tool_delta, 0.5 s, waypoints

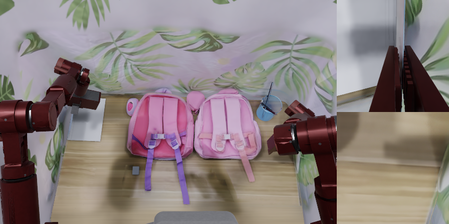R 457 1137 325, 2 100 1, 100 -2 3, 92. L -405 1097 500, -40 91 1, -91 -40 2, 2. Camera 1228, -1 92 40, 100 1 0

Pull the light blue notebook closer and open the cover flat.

R500500500 L500504493500500500498
